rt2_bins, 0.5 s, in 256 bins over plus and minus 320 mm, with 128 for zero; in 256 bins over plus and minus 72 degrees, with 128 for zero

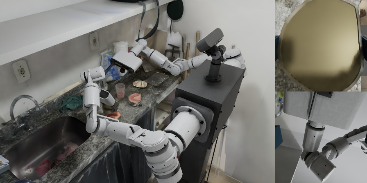R 536 8 311, -4 95 -30, -96 -11 -24, 94. L 544 51 122, 1 -49 -87, -100 -2 0, 87. Camera -210 805 948, 48 -67 -56, -81 -59 0

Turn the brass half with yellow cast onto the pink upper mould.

0 128 128 128 128 128 128 0 129 127 110 128 126 128 128
